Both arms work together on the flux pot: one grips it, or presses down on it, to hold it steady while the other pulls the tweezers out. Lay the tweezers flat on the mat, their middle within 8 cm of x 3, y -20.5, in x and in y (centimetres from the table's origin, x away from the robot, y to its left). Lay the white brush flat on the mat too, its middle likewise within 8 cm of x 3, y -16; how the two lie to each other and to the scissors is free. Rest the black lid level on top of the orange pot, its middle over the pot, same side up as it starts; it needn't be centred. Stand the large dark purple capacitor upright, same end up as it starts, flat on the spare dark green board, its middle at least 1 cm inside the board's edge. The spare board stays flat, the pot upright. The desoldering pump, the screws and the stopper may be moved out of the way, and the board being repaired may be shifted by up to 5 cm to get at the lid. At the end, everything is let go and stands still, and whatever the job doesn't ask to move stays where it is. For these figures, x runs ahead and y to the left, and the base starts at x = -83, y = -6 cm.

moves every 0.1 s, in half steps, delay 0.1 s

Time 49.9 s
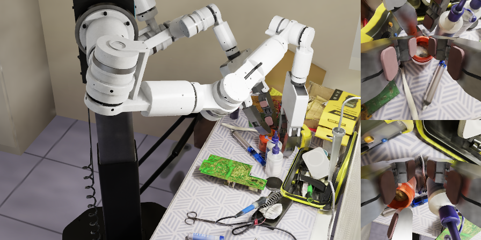C536 R587819641495600501501502400033e532720585 L575805652545582464438500421035e485761746 E500541

R502506500e501492504
R502506500
R500500500
R500500500
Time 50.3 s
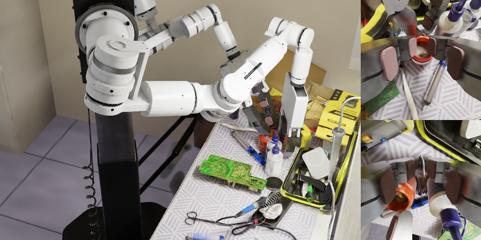C536 R587820641496600501501501400033e532720585 L575805652545582464438500421035e485761746 E500541

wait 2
R502500498
R504500499
R504500499
R502502498
R503502496 L500498500
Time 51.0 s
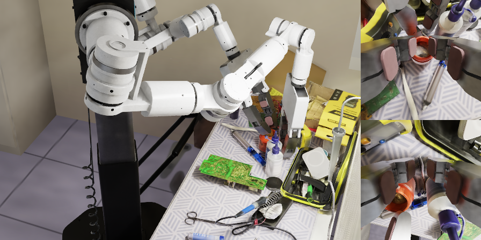C536 R588820641496600501501501400033e532720585 L575805652545582464438500421035e485761746 E500541

R503502496
R502504498
R502504500
R500504500
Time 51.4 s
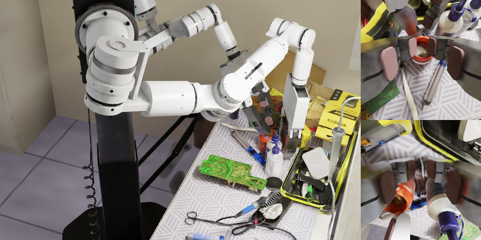C536 R588821640496600501501501400033e532720585 L575805652545582464438500421035e485761746 E500541

hold
R502502500
R502504500
R500504500
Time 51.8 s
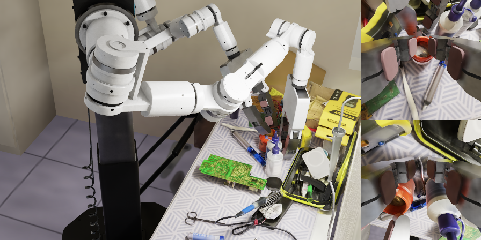C536 R589822640496600501501501400033e532720585 L575805652545582464438500421035e485761746 E500541

L500502500
R500504500
R500504500
R500504500
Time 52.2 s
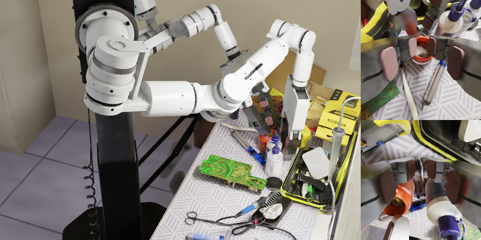C536 R588822640496600501501502400033e532721585 L575805652545582464438500421035e485761746 E500541

R500504500
R500504500
R500504500
R500504500
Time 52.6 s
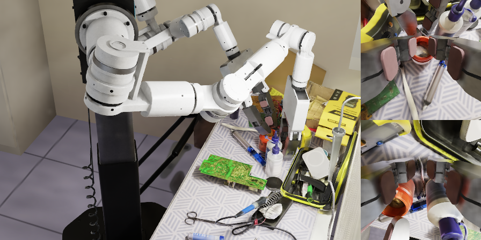C536 R588823640496600502501502400033e532721585 L575805652545582464438500421035e485761746 E500541

hold
R500504500
R500500500
R500500500
R500500500
R498498500
hold
R500502500500500500495
R500502500500500500495
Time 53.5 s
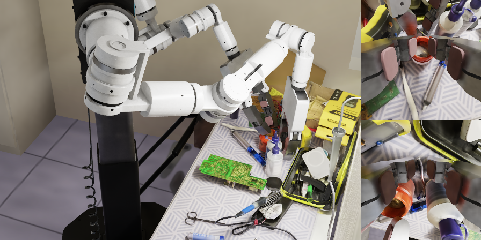C536 R588823640496600501501501400030e531721585 L575805652545582464438500421035e485761746 E500541

R500502500500500500494
R500502500
R500502500
R500504500
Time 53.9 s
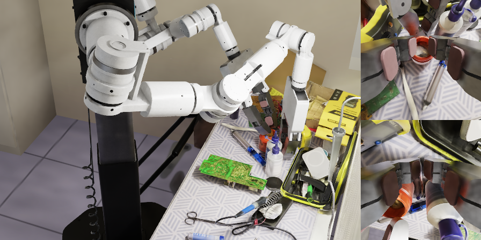C536 R588823640496600501501501400021e531721585 L575805652545582464438500421035e485761746 E500541

R500504500500500500495
R500502500500500500495
hold
L500498500
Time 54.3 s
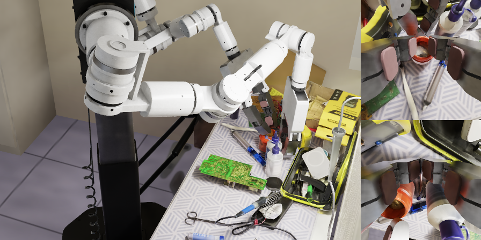C536 R588824640496600501501501400016e531721585 L575805652545582464438500421035e485761746 E500541

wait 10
L500500500
hold
hold
hold
R506500503500500498500
R508500503501500494500
